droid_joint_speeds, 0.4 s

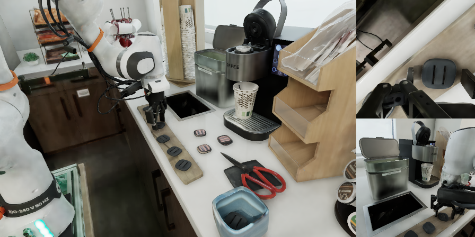R joints -4 5 29 -143 -5 148 73, 422 201 23, -1 0 -100, 71 71 -1, 63. Camera 206 -551 478, 32 81 -49, 91 -42 -9

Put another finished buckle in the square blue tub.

[0.00, 0.00, 0.00, 0.00, 0.00, 0.00, 0.00, 0.94]
